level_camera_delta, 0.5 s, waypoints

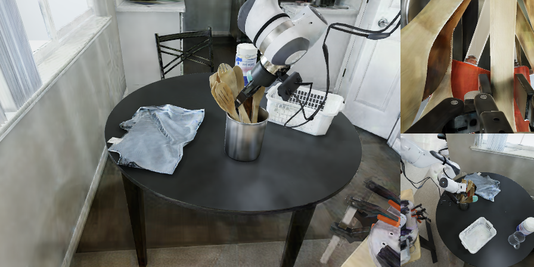R 138 413 807, -43 85 29, -55 1 -84, 25. Camera 607, 1 56 83, 100 -2 0

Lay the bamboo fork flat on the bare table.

R488364513500502501475
